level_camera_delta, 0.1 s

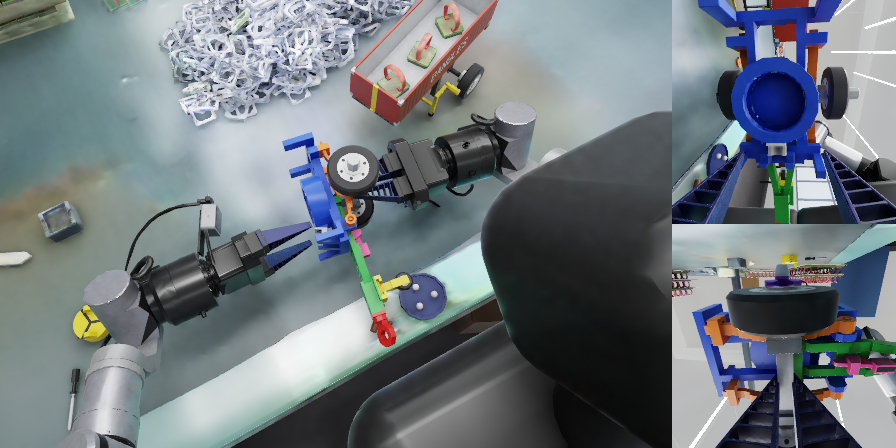R 28 748 339, -95 1 -32, 32 -1 -95, 14. L -47 743 262, 87 4 49, 4 -100 0, 80. Camera 918, 0 94 35, 100 0 0

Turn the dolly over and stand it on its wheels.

R500496501500500501486 L504498505501502496499
